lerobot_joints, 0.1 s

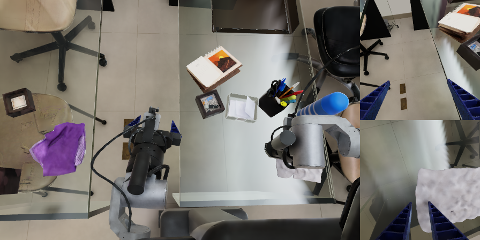R joints -55 -51 79 -119 -50 88 8, 228 -204 16, 5 -22 -97, -23 -95 21, 30. L joints 26 12 -6 -133 13 45 96, 337 223 85, 80 -12 -59, -16 -99 -1, 103. Camera 141 198 841, 25 -7 -97, -2 -100 6
{"right_j1.pos": -54.8, "right_j2.pos": -51.0, "right_j3.pos": 79.0, "right_j4.pos": -118.9, "right_j5.pos": -50.4, "right_j6.pos": 88.1, "right_j7.pos": 8.4, "right_grip.pos": 29, "left_j1.pos": 26.2, "left_j2.pos": 11.7, "left_j3.pos": -5.7, "left_j4.pos": -133.0, "left_j5.pos": 12.9, "left_j6.pos": 44.9, "left_j7.pos": 95.7, "left_grip.pos": 100}

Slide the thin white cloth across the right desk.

{"right_j1.pos": -55.0, "right_j2.pos": -51.1, "right_j3.pos": 78.9, "right_j4.pos": -119.2, "right_j5.pos": -50.7, "right_j6.pos": 88.3, "right_j7.pos": 8.4, "right_grip.pos": 25, "left_j1.pos": 26.2, "left_j2.pos": 11.7, "left_j3.pos": -5.7, "left_j4.pos": -133.0, "left_j5.pos": 12.9, "left_j6.pos": 44.9, "left_j7.pos": 95.7, "left_grip.pos": 100}
